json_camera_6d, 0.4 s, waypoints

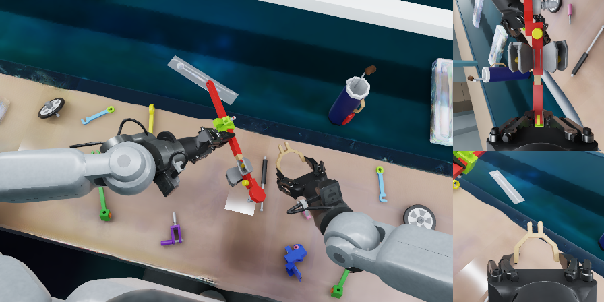R 163 34 981, -23 -42 88, 92 -40 5, 74. L 10 -32 904, 68 -21 70, -52 53 66, 14. Camera 1060, 0 -29 -96
{"right": {"position": [0.163, 0.034, 0.981], "rotation": [-0.329, -0.817, -0.473, 0.916, -0.399, 0.052], "gripper": 0.074}, "left": {"position": [0.010, -0.032, 0.904], "rotation": [0.514, 0.819, -0.254, -0.523, 0.534, 0.664], "gripper": 0.014}}

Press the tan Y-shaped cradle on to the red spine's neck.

{"right": {"position": [0.148, 0.035, 0.971], "rotation": [-0.514, -0.506, -0.693, 0.777, -0.616, -0.126], "gripper": 0.064}, "left": {"position": [0.010, -0.032, 0.904], "rotation": [0.514, 0.819, -0.254, -0.522, 0.534, 0.666], "gripper": 0.000}}
